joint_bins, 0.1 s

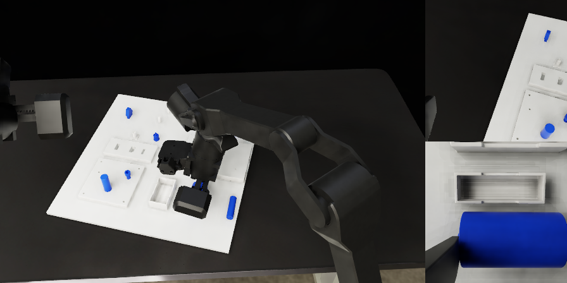R joints 30 121 94 -54 -7 -41, 366 -12 44, 7 18 -98, 95 -31 1, 57. L joints 0 70 75 -43 -1 1, 357 253 287, 78 1 -63, 0 -100 -2, 86. Camera -120 -10 716, 68 -5 -73, -8 -100 -1

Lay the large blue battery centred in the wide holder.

128 127 130 125 128 128 155 128 128 128 128 128 128 255
